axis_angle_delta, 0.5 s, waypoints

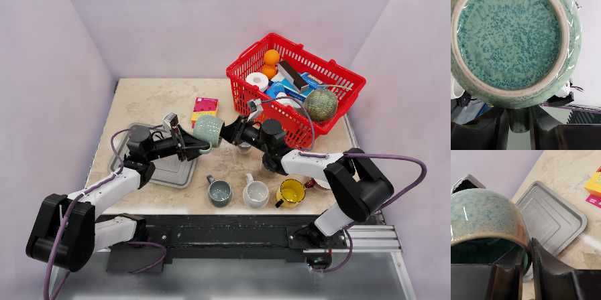R 329 28 200, 57 82 -7, 56 -45 -69, 10. L 242 72 241, 35 -93 -7, 13 -2 99, 20. Camera -108 11 855, 48 0 -88, 0 -100 0

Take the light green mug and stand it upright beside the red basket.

right position: 0.1 -0.1 0.0; rotation: 0.81 -0.05 -0.58 0.7; gripper: 0.0
left rotation: 0.99 -0.13 0.07 0.5; gripper: 3.6
